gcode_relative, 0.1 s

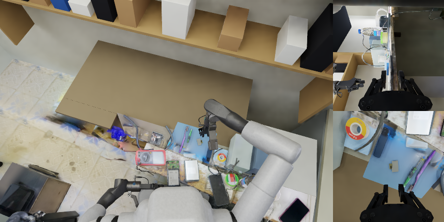R 420 -201 150, -9 -1 -100, -9 100 0, 21. L 173 28 4, -3 -100 0, 0 0 -100, 25. Camera 50 26 1245, 43 -1 -90, -3 -100 0

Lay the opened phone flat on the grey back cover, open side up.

T1 G91 G1 X0.0 Y0.0 Z0.0 A0.0 B0.0 C0.0 S22.4
T2 G91 G1 X-0.1 Y-3.4 Z0.5 A0.0 B0.0 C0.0 S24.1
